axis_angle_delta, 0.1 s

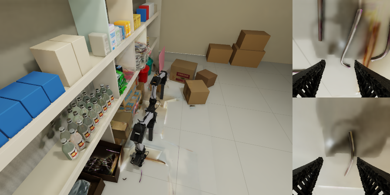R 64 16 25, 0 3 -100, 2 -100 -3, 84. L 27 661 24, -2 2 -100, -15 -99 -1, 71. Camera -180 1265 1370, 19 -75 -64, -97 -25 0

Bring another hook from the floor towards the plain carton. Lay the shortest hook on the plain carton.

right position: -0.2 -1.2 -1.0; rotation: -0.87 0.23 -0.44 2.3; gripper: 8.4
left position: 0.2 -1.2 -1.2; rotation: -0.75 -0.46 -0.48 2.0; gripper: 7.2
